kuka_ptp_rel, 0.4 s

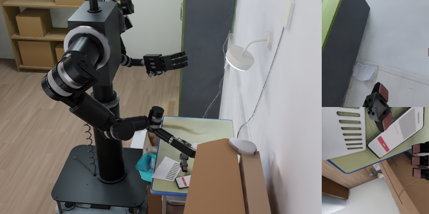R joints 130 -103 -145 -39 -62 78 63, 502 -335 41, 58 -1 -81, 18 -97 14, 94, tips -33 87 165, 14 187 209, 9 213 185, 12 233 155. L joints 81 39 158 107 112 -53 127, 351 471 261, 79 -2 -61, -61 -2 -79, 122, tips -34 -91 164, 69 -223 214, 64 -250 188, 61 -267 155. Camera 503 -1621 1334, -9 82 -56, 99 11 0

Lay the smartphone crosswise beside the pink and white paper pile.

R: PTP_REL {A1 0.64, A2 -0.89, A3 -0.32, A4 2.46, A5 0.14, A6 -0.04, A7 1.45}
